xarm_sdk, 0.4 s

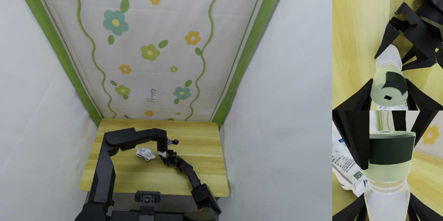R 489 -29 43, 57 81 -8, 82 -58 0, 52. L 490 -29 114, 0 0 -100, -100 -8 0, 45. Camera -43 -70 1219, 62 2 -78, 4 -100 1
right.set_servo_cartesian([489.4, -29.3, 42.6, -178.0, -85.5, 52.8])
right.set_gripper_position(445)
left.set_servo_cartesian([490.0, -29.2, 114.3, 179.9, -0.2, -85.7])
left.set_gripper_position(378)

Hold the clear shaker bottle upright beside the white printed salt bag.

right.set_servo_cartesian([488.5, -30.1, 40.7, -175.2, -85.1, 49.6])
right.set_gripper_position(101)
left.set_servo_cartesian([489.4, -29.4, 102.7, 179.7, 0.2, -85.8])
left.set_gripper_position(0)
